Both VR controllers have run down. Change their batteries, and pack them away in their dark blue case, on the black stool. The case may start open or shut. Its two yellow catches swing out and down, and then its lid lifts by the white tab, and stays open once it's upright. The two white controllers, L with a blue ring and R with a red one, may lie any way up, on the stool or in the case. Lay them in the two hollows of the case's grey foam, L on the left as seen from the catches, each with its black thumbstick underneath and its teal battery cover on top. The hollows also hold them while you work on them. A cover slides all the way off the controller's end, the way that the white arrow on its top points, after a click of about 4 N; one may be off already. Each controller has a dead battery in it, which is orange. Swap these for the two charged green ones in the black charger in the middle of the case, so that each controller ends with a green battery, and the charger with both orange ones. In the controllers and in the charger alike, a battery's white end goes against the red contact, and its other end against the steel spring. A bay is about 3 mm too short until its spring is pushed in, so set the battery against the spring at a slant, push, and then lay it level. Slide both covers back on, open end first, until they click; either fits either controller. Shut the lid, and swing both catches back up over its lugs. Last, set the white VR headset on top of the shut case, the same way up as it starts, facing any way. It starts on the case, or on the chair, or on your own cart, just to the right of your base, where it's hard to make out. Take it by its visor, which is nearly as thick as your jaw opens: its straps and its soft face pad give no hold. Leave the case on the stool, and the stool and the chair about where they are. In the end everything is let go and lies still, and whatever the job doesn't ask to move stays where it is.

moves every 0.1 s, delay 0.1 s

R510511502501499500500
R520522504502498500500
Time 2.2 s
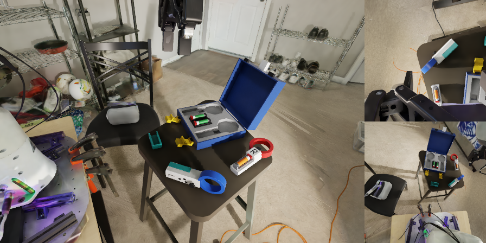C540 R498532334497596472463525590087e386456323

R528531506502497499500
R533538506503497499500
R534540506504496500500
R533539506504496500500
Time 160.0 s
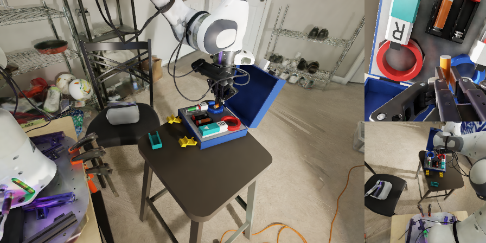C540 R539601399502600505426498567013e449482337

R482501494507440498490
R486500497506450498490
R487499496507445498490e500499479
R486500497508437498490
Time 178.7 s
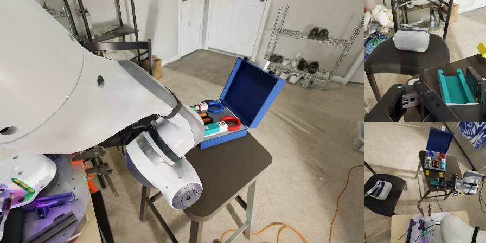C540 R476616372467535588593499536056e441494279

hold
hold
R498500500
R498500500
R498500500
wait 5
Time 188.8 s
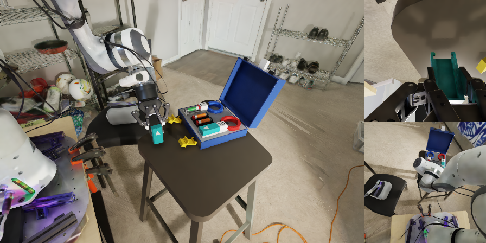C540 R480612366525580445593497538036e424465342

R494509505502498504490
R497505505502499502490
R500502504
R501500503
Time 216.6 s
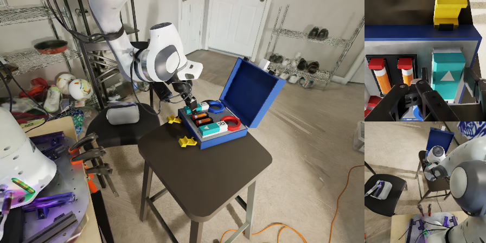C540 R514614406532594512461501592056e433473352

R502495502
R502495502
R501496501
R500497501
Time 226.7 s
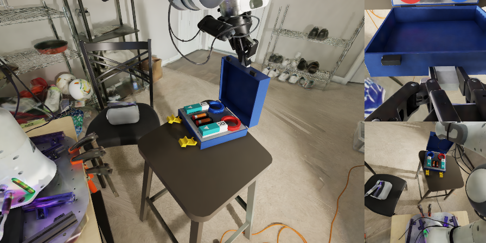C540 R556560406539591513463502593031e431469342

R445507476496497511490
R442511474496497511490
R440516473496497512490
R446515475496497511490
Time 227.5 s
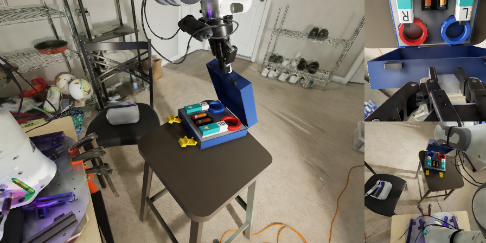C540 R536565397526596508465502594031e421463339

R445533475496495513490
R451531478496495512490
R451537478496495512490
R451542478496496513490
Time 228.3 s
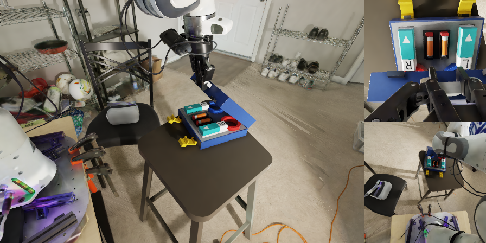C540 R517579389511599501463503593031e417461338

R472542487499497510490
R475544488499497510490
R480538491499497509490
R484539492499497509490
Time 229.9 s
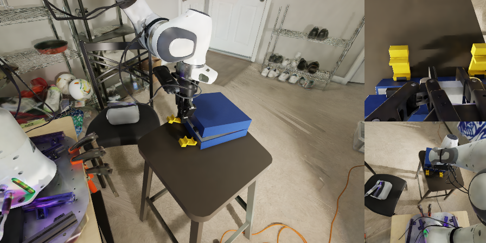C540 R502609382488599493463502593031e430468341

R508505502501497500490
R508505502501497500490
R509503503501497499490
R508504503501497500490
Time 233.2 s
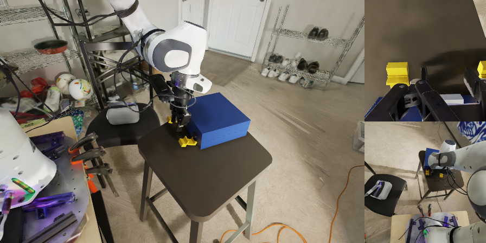C540 R496615378489599493463502593052e429468341

R485495446510498477500
R491500446510497477460
R493504449509496478460
R496511465506495485460
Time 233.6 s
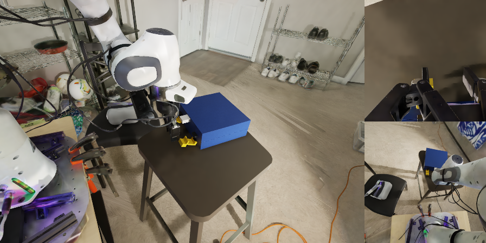C540 R493616364512599504464500593040e423463336

R500518479503496491460
R507517492501496496470
R513517500500496498479
R516514504499496499488
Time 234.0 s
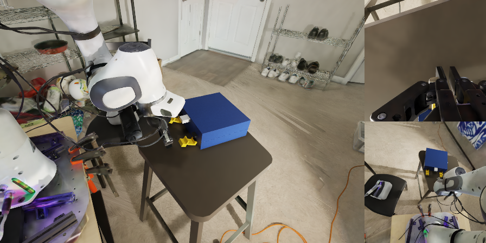C540 R492620359520598508463500593002e425464335

R520512505499497499500
R518509503499497499500
R515507501
R512505499
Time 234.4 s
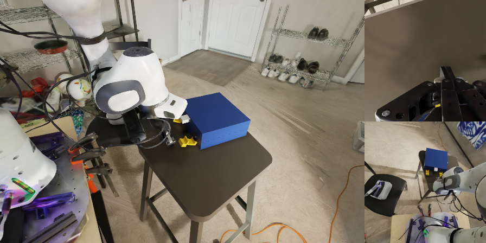C540 R494622361520598508462501593000e428466337

R510504499
R509503499
R508503499
R505503499
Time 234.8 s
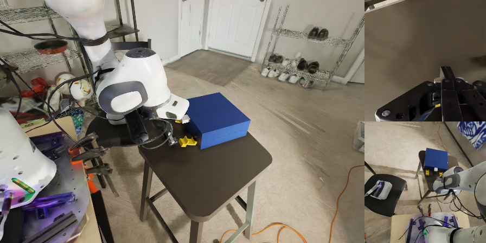C540 R496622361521598507462501592000e429467337

R503502499
hold
hold
hold
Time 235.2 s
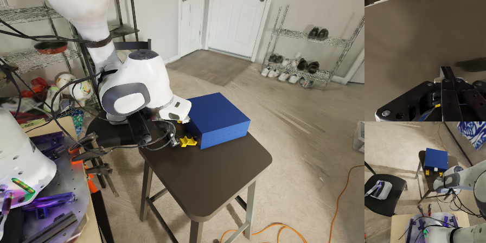C540 R497623361520598507461501592000e430468337

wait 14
R502500501
R505501502
R507501503
R509502504
R510502505
R510503505
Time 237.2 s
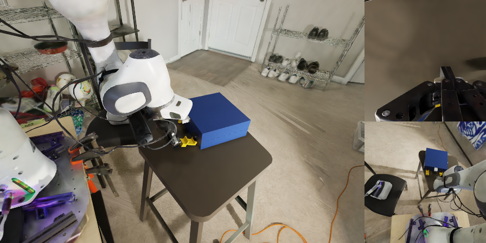C540 R499622361522597508461502592000e430467337

R508504504
R505505504
R505503504
R506501505
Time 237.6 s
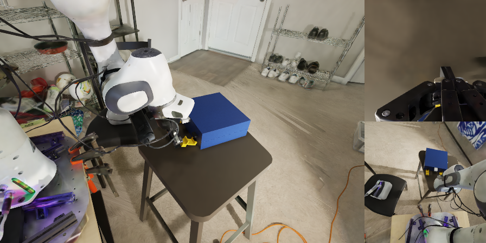C540 R500622361522597507461502592000e430467337

R507499505
R507496505
R508493505
R508490506
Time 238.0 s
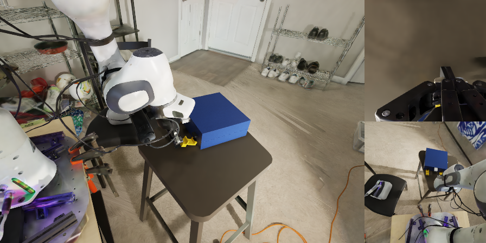C540 R500622361520598507461502592000e430467337

R510485507
R512482507
R514480508
R517479509
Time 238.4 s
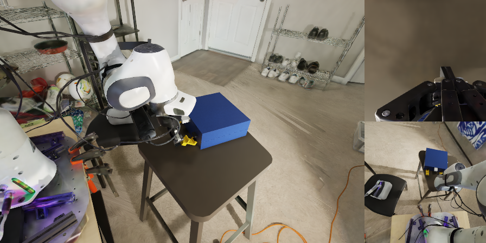C540 R500619361520598507461502592000e428466336

R519480510
R521481511
R520485511
R518489510
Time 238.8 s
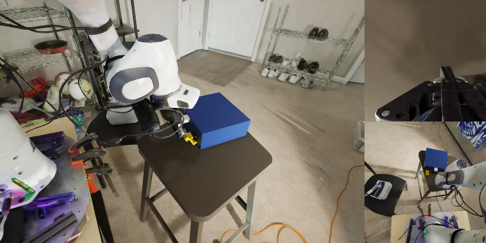C540 R504613363521598507460502592000e425464335

R515492509
R514493509
R511496508
R508497507
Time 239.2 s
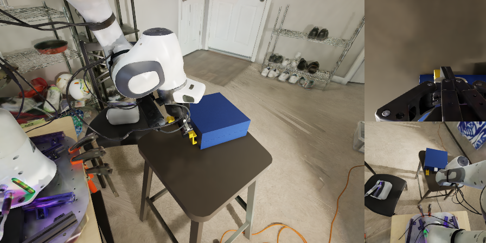C540 R507611364522597506460503592000e424464335

R505499506
R503500505
R503500505
R504500505
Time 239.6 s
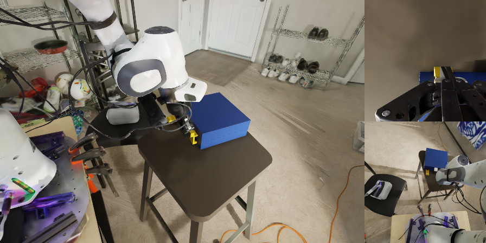C540 R508611364521598506460503592000e424464335

R504500505
R504500505
R504500505
R504500505
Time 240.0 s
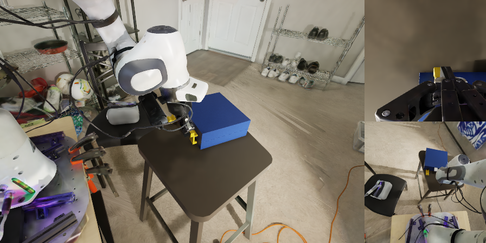C540 R508611365520598507461502592000e424464335

R504500504
R504500504
R504500504
R491502499
R478503494
R467504504
R458505512
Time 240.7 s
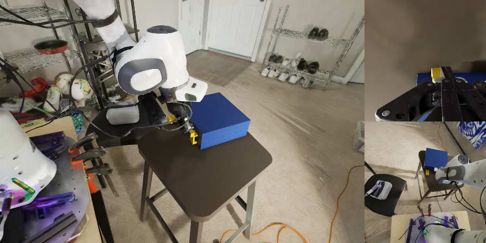C540 R506611366519598507460501592000e424464335

R461503513
R461502520
R462501523
R466501521
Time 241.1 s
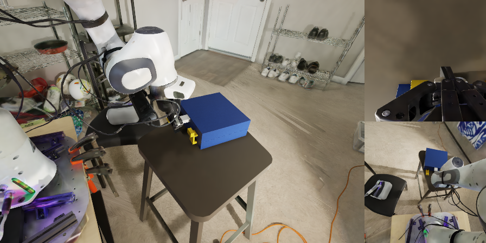C540 R497613373519598508459501591000e421463338

R465502523
R464502525
R467502521
R466504523
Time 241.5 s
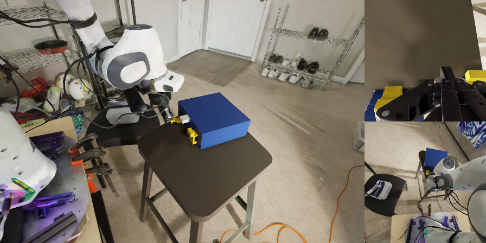C540 R489614383519598507459502591000e419463342

R467505521
R470506517
R478513510
R485518504
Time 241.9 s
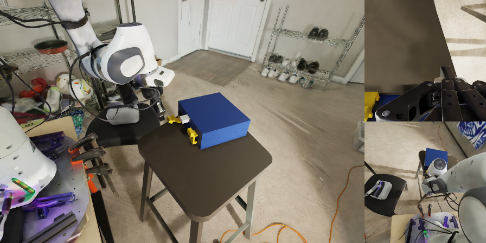C540 R482614392520598507459502591000e417463346

R490522499
R493520496
R497518497
R500515498
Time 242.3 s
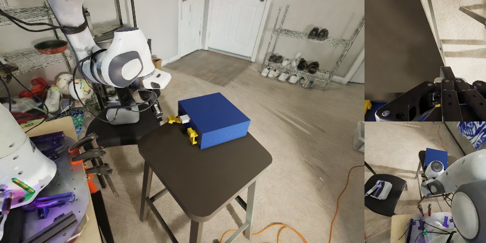C540 R481619392520598507459502591000e419465350

R502514499
R501512499
R501511499
R502510499
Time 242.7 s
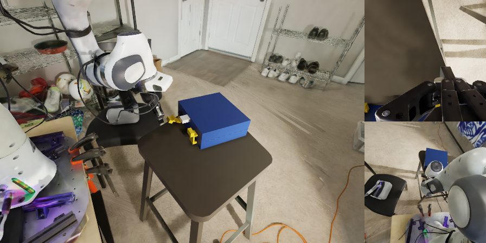C540 R482621393520598507459502591000e421466352

R503510499
R501509499
R499508497
R497507496
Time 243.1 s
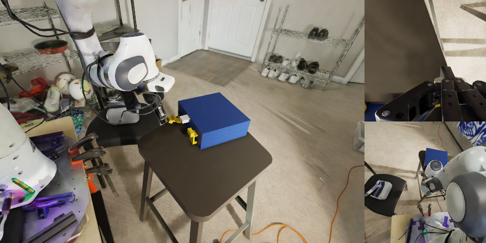C540 R484622394520598507459502591000e422467353

R496506496
R496506496
R496506496
R496505495
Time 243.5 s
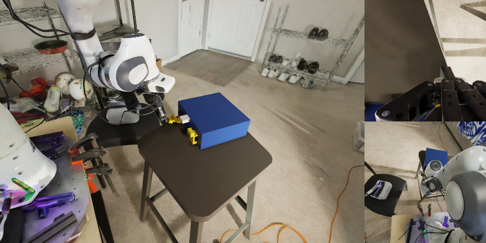C540 R484622394520598507460502591000e423468353

R497504495
R497502496
R497500497
R497498499
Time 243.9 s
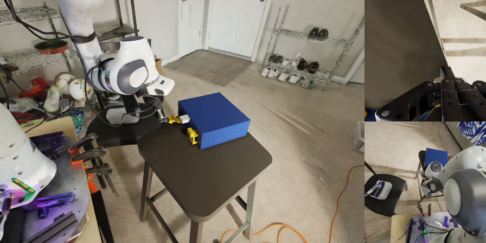C540 R484624393520598507461501592000e424469354

R498498500
R499497500
R499497500
R499497500
R499497500
R499497500
R499498500
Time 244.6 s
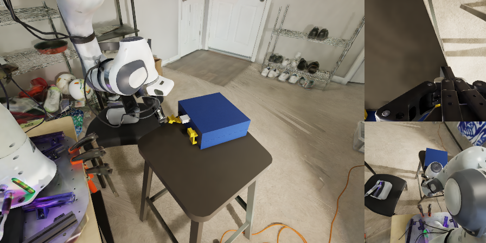C540 R483624393520598507461501592000e424468354

hold
hold
hold
hold
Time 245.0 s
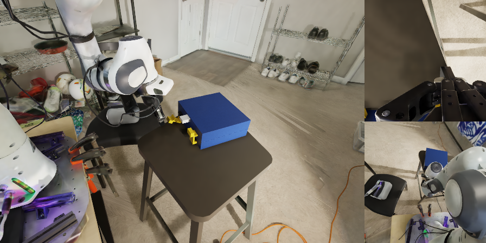C540 R483623393521598508461501592000e423468353

hold
R503499500
R505498501
R507498502
R509497502
R510498502
R511499503
R511500503
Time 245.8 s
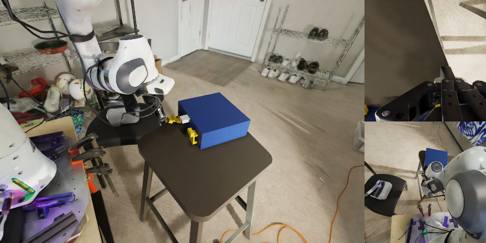C540 R484622393521597508461501592000e423468353

R510501503
R509502503
R507503502
R507501502
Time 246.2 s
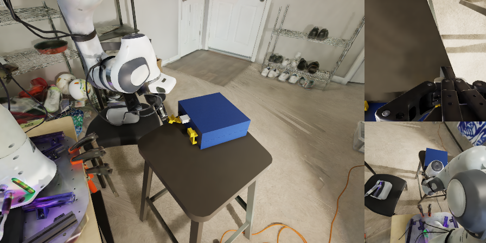C540 R486621394522597508462501592000e424468352

R508499503
R508497503
R509494503
R511489504
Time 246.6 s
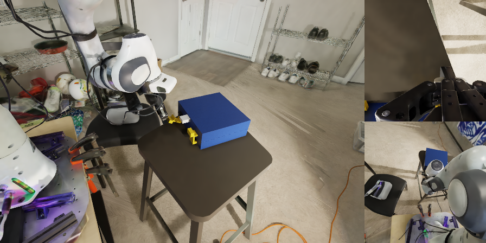C540 R486621394521598508462501592000e424468351

R513484505
R515481506
R517480507
R519480508
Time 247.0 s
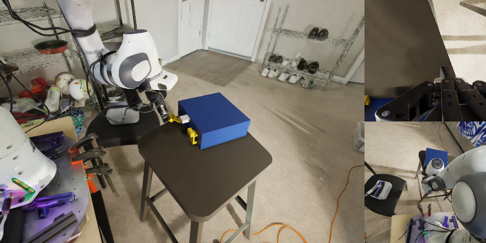C540 R487618394520598507462501592000e422466349

R521481508
R521485509
R520488508
R518491508
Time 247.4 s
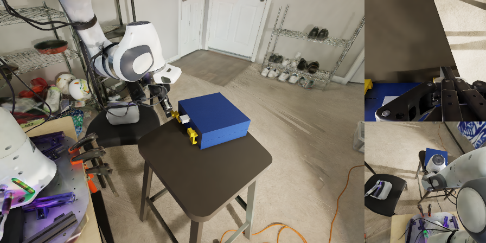C540 R491613396522597507462501592000e421465347

R516493508
R512496506
R509498505
R506499504
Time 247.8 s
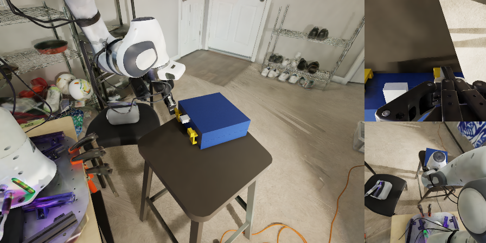C540 R494611397522597507462502592000e421465346

R505500503
R505500503
R505500503
R505501503
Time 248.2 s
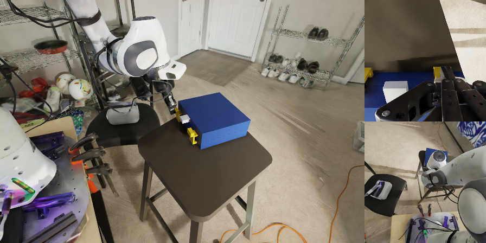C540 R494611397521598507461502592000e421465346

R505501503
R505501503
R505501503
R505501503
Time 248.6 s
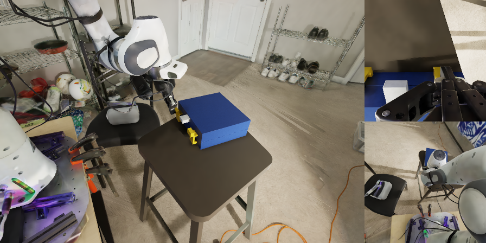C540 R494611397520598507461502592000e421465346

R505501503
R491499499
R478498496
R466486505499502501500
R453474514498504501500
R442461526496507502540
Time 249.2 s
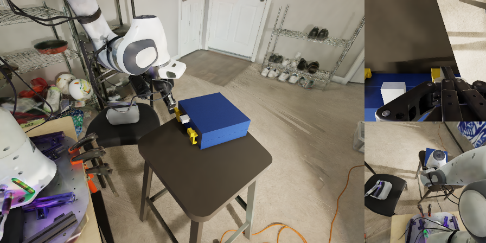C540 R490609399519598506460502592000e417463345

R435452534495509503540
R431459541494510503540
R431469545494510503540
R435490549494510503540
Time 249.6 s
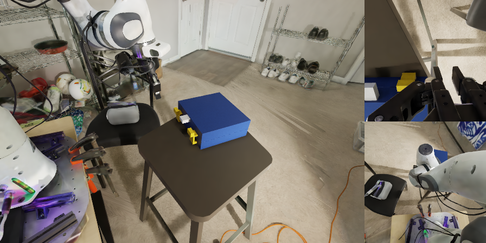C540 R472597413516599500465506593029e406460345

R439507551495509503540
R444523553495509503540
R447533555495509502540
R450539557495508502531
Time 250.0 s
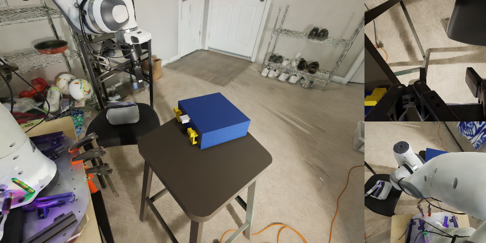C540 R454597430512599496470507595064e404461351

R453541558494508501523
R454542558494507501514
R455541559494507500505
R455542559494507500500
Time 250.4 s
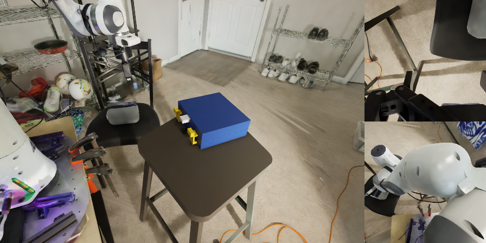C540 R437607448508599492474510596087e409468364

R455542559494507499500
R458547556494507498500
R460551553494506498500
R467557545495505497500
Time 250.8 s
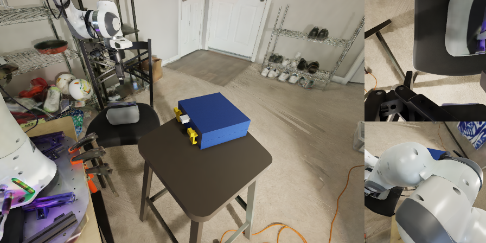C540 R422616466504599488478513597087e411480379

R473562538496505497500
R482568526496504496500
R488572518497503495500
R492570511497503494500
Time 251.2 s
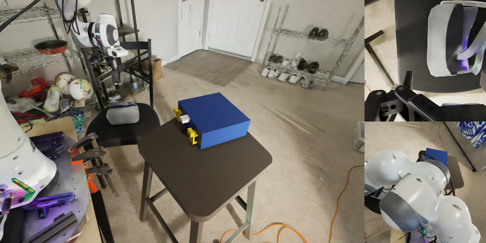C540 R413633476502599485480515597087e411494391

R494567509499502494500
R498558506500502494500
R501551503501502494500
R504536501501501494500
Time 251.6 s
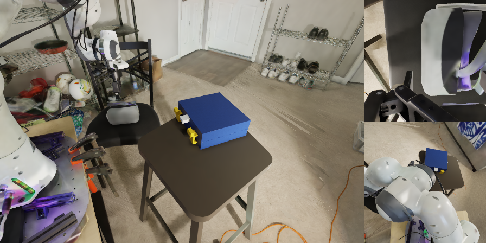C540 R410649477501598483481517597087e411506398

R504523500501501494500
R504513500501501494500
R503508500502501494500
R503507499501501494500
